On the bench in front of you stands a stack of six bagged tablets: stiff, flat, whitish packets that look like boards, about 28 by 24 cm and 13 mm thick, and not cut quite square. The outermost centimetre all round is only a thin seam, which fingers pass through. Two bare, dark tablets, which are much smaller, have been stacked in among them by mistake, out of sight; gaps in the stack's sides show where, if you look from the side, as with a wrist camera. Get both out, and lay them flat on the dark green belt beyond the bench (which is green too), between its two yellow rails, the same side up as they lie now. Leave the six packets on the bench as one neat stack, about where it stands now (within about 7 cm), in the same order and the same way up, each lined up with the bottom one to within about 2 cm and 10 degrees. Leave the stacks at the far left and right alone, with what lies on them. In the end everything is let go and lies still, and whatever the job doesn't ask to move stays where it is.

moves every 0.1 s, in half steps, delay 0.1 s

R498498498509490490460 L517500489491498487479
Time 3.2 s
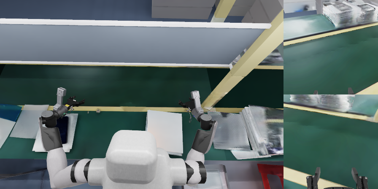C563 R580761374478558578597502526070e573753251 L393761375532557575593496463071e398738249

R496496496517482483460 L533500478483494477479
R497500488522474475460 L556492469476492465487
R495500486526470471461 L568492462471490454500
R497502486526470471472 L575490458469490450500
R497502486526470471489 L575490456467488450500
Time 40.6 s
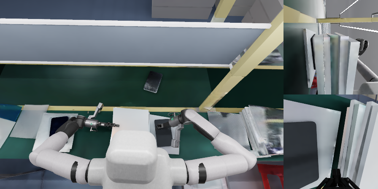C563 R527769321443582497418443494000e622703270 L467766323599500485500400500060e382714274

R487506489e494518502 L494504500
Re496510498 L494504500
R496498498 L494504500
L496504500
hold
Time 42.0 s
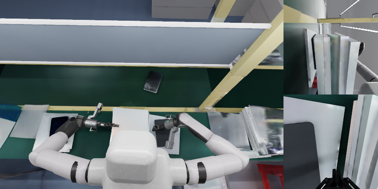C563 R523780323444583502417444501000e618711270 L466766323599500486500400500060e382714274

R494546500496508500500
R498540498
R500540498
R520524495
R542510495
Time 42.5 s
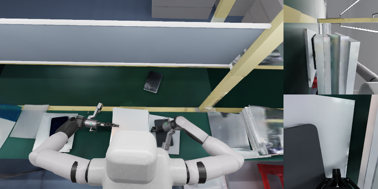C563 R521790323444583504418443505000e617715269 L466766323599500486500400500060e382714274

R560506498
R564506498
R568508496
R572510496
R572510496
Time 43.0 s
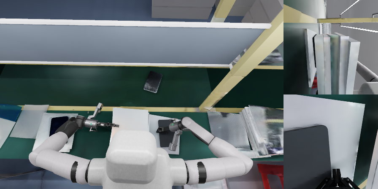C563 R532790322442581504419442505000e621707265 L466766323599500486500400500060e382714274

R574510496
R572510496
R568512496
R546512497
R530512498
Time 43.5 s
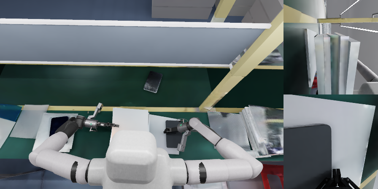C563 R545789322442581504419442505000e624698262 L466766323599500486500400500060e382714274

R518480499
R514450499
R542434502503498510530
R578436501505498524530
R626466498500500528524
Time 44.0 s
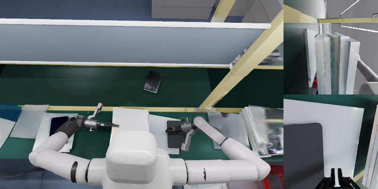C563 R549779321436577504423436503015e625690260 L466766323599500486500400500060e382714274

R639484492500500532506
R641498488498500536500
R645502489498500538500
R609532490498502532500
R570562494498502528500e487608515
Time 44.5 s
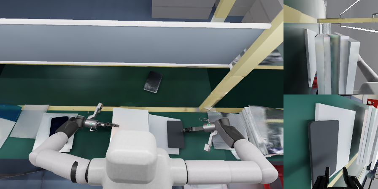C563 R576775320418557503443418500029e625686259 L466766323599500486500400500060e382714274

R524574497497502518500
R496566504499502512500
R498538504
R500514504
R502500504
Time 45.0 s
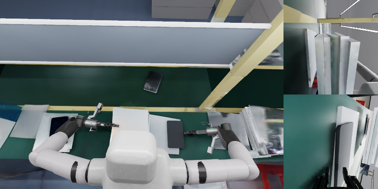C563 R581788319412547503453411501029e622704262 L466766323599500486500400500060e382714274

hold
hold
hold
R494504498504506500500
R484506497506510498500
R475508490504508498500
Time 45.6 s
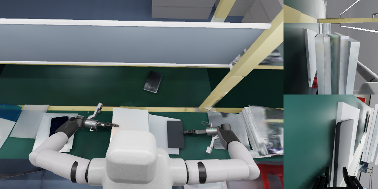C563 R580788321412546507454411501029e622703262 L466766323599500486500400500060e382714274

R470504494504506500500
R470502494
R474500494
R482500497
R490500499
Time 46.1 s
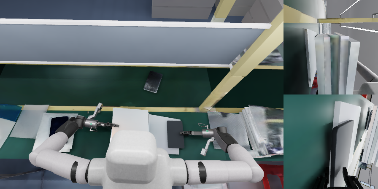C563 R574789320412546511454411500029e623701259 L466766323599500486500400500060e382714274

R496492500500500504500
R496486500499500510500
R498482500501502516493
R498478502501502520493
R498480500501502520487
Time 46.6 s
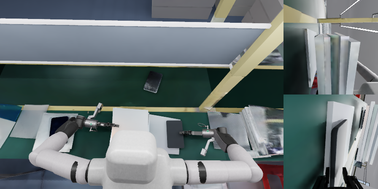C563 R573786320409539512461408500026e623702259 L466766323599500486500400500060e382714274

R496482502501502518491
R498490502501502510479
R498496502500502502483
R500498502500500500489
R500500500500500500489
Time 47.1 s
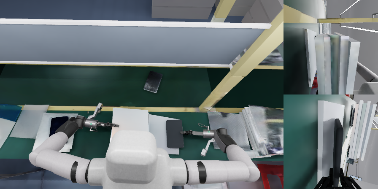C563 R572783320405530513470405500012e622704260 L466766323599500486500400500060e382714274

R500500500500500500489
R500474500500504502490
R500450500500508504490
R502438500502514508490
R502442498501518510490
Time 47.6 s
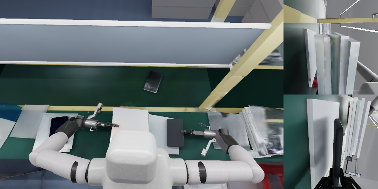C563 R572777321405527518473404501012e624700259 L466766323599500486500400500060e382714274

R500468492498510506490
R501492490
R498498496
hold
hold
